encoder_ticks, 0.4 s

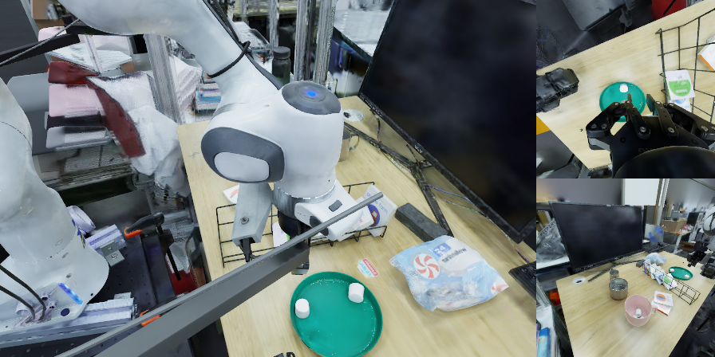R joints 3 3 -31 -145 9 147 -8, 408 -222 144, 3 4 -100, 48 87 5, 37. Camera 202 -527 667, 33 68 -66, 90 -43 0
2077,2079,1692,403,2148,3723,1958,37

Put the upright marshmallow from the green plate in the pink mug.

2031,2258,1735,472,2285,3798,1870,37
